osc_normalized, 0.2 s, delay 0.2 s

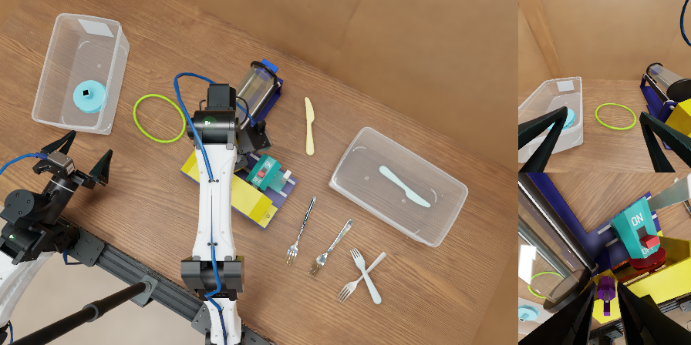R 380 -39 164, -1 0 -100, -59 -81 1, 31. L 245 254 186, 99 5 -9, 4 -100 -5, 93. Camera 271 -180 959, 14 8 -99, 49 -87 0

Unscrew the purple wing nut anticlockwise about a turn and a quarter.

[0.000, 0.000, -0.011, -0.003, 0.006, -0.003, 0.60, 0.000, 0.000, 0.000, 0.000, 0.000, 0.000, -1.00]
